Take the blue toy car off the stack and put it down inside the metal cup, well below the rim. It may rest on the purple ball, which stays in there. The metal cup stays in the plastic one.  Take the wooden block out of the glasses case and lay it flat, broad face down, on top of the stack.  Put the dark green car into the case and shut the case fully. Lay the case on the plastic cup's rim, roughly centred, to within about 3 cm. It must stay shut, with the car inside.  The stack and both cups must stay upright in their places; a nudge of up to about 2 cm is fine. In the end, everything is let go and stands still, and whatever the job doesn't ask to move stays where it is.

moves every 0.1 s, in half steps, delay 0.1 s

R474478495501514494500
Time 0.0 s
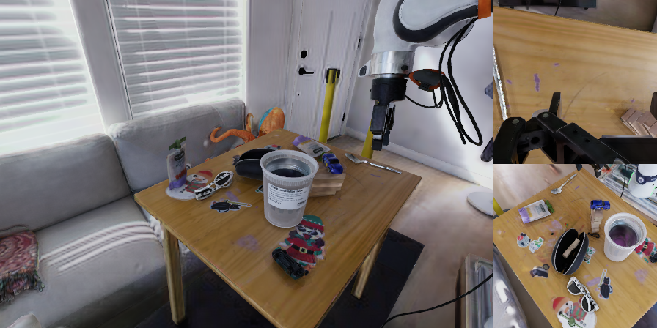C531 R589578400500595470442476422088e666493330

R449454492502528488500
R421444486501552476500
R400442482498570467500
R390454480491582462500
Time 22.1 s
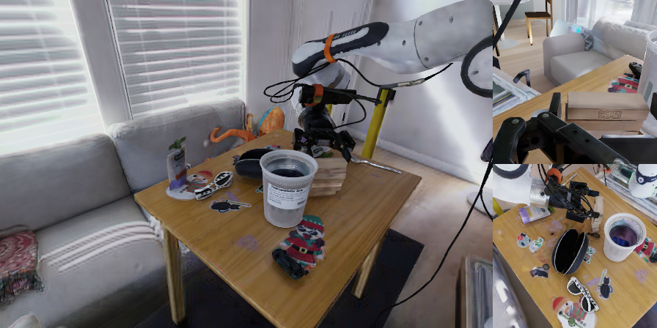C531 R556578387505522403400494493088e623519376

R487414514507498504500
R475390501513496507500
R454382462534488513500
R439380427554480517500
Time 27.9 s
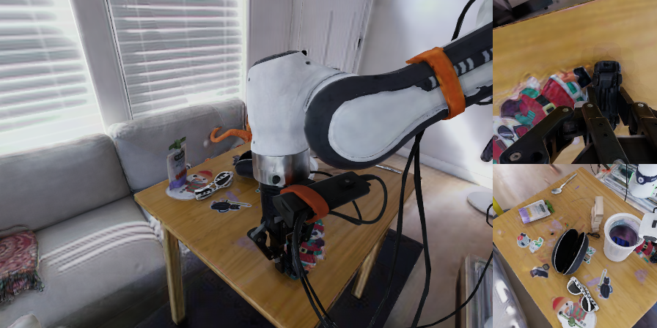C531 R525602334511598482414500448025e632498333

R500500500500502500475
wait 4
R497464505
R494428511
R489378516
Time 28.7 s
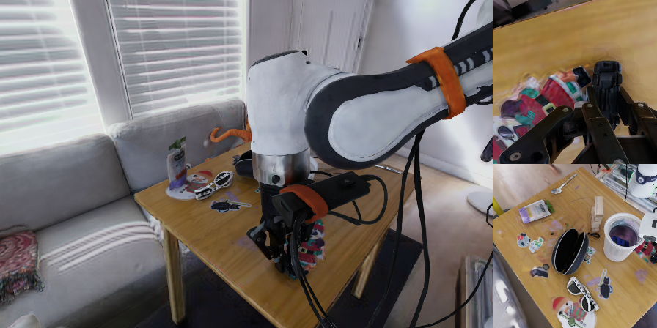C531 R525601334510598482414499449025e632498333

R488336520
R493314527500496498490
R495308534503492496490
R496322560504482499490
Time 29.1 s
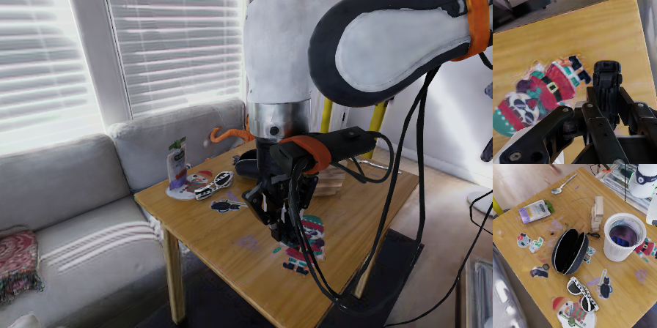C531 R523577336509598482414498448025e635497333

R495338587506472499490
R493370625510458500490
R490394651512450502490
R486432673512446502490
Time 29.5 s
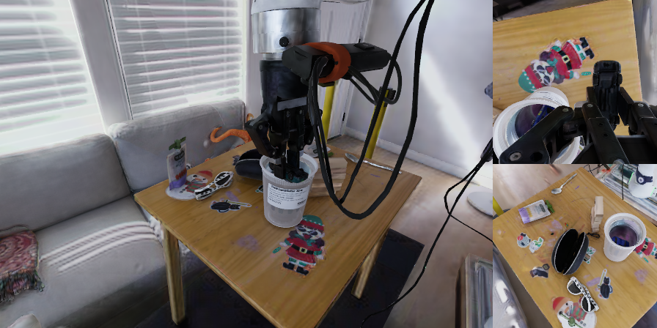C531 R523554349507599487423497437025e634497335

R482460682510444502490
R483492686510442502490
R485514687510442502490
R487540679509442504490
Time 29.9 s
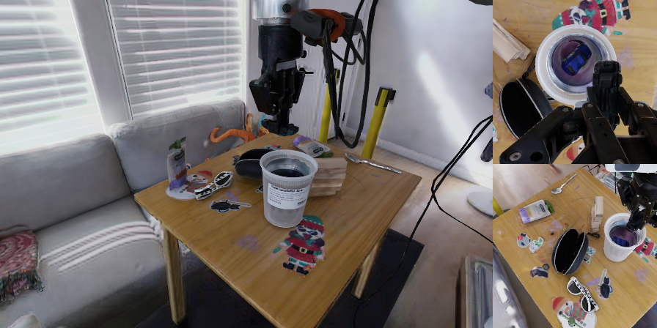C531 R521550371505600493439498421025e630499339

R486558675509442506490
R487584658509446508490
R490604645509450508490
R495630615507462504490
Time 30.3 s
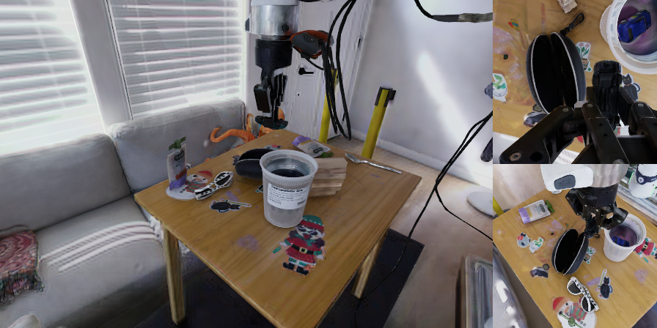C531 R519559395501600497461498408025e626502346

R501646590506472501490
R504636554506482499490
R504622531505486497490
R507592516505490497490
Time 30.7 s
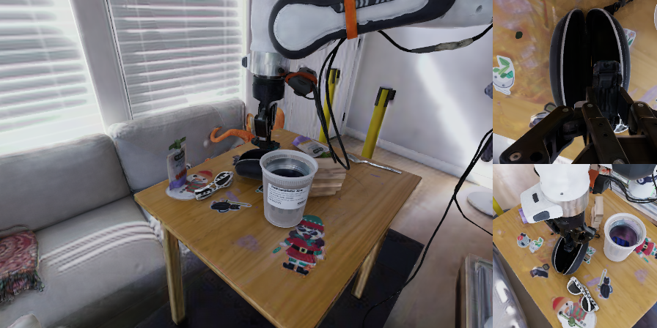C531 R518580407499600498471498404025e624504350

R510572512505490497490
R509548514506492499490
R509534514506492499490
R507520516507492497490
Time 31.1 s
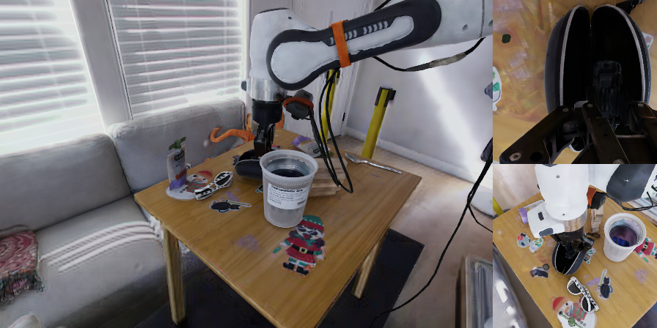C531 R518592407499600498471497404025e623505351

R509508516505492497490
R507502516505492497490
R507500516505492497490
R507500516505492497490
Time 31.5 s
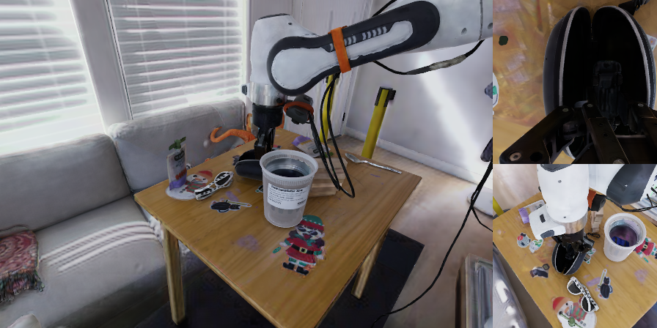C531 R518594407499600498472498404025e623505351

R507500516505492497490
R505500515504494499490
R502500511
R501500506
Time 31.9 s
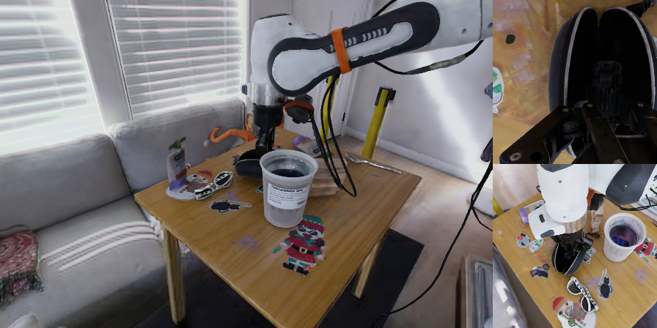C531 R519594408500600499474499403025e623505351

hold
hold
hold
hold
R498500500500500500514
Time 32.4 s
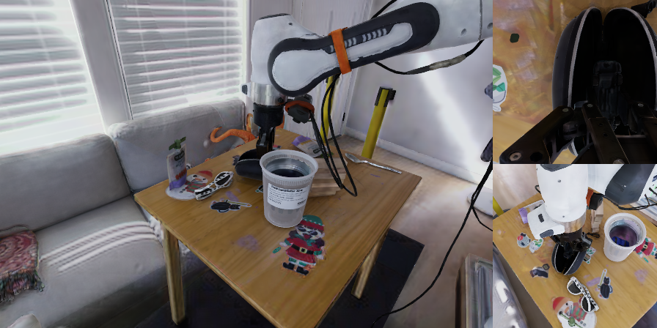C531 R519594409500600500475500403025e623505351

R500500500500500500508
R500500500500500500508
hold
hold
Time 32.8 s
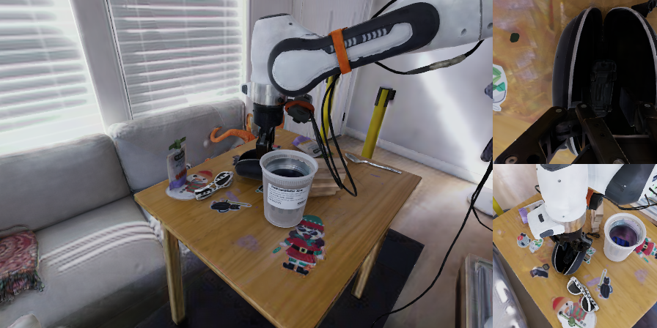C531 R519594409500600500475500403034e623505351

hold
hold
hold
hold
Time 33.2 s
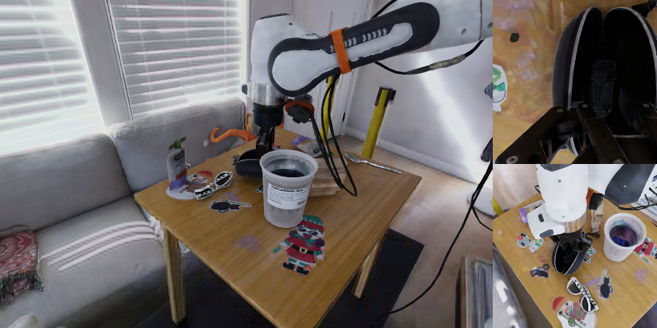C531 R519593409500600500475500403033e623505351

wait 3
R500468498
R502434498
R502420498
R507418495
R510440492
R510466492
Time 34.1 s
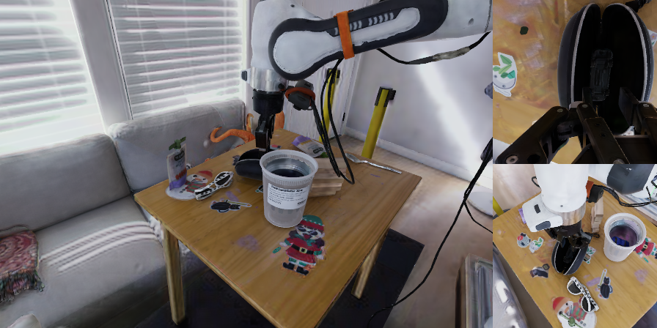C531 R518583410498600501475501403033e624504350

R508482491497500495540
R508488491497500495540
R508490491497500495540
R505490493497500495540
